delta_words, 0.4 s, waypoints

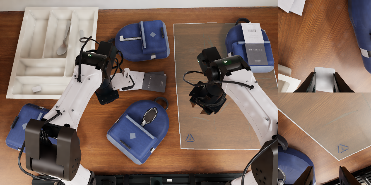R 193 769 205, -13 98 -17, 78 -1 -63, 31. L -126 782 252, -1 100 -5, 45 -4 -89, 19. Camera 896, -2 95 32, 100 2 0

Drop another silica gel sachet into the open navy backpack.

R right 0 tipaway 0 open 1 L right 130 up 12 near 42 tipaway 3 ccw 21 tipleft 1 close 13
